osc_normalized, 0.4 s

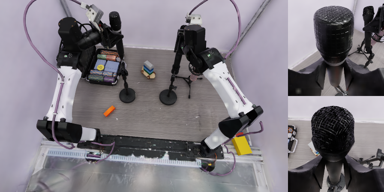R 421 -109 371, 92 9 -37, 7 -100 -5, 34. L 373 177 455, 67 -74 1, -74 -67 2, 34. Camera -165 33 912, 47 2 -88, 7 -100 1

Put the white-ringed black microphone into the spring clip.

[-0.057, 0.013, -0.036, -0.037, -0.101, -0.017, 1.00, 0.004, 0.000, -0.004, 0.000, 0.003, 0.000, 1.00]
